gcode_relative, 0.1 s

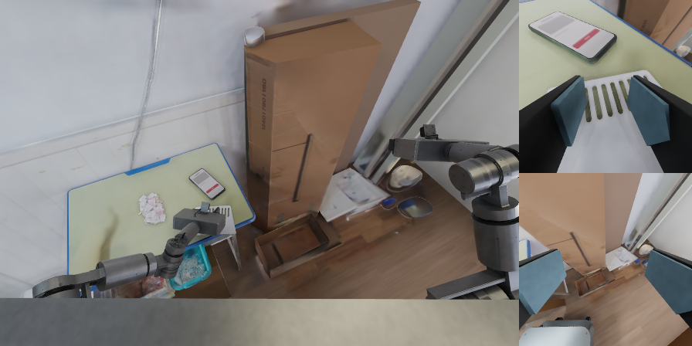R 542 -399 374, 76 0 -65, -1 -100 -2, 82. L 534 187 32, 75 -13 -65, -17 -98 0, 40. Base. Camera 73 0 851, 62 0 -79, 0 -100 0

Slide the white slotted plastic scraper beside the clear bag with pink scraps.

T2 G91 G1 X-1.4 Y-3.0 Z-1.0 A0.0 B0.1 C-0.7 S40.8
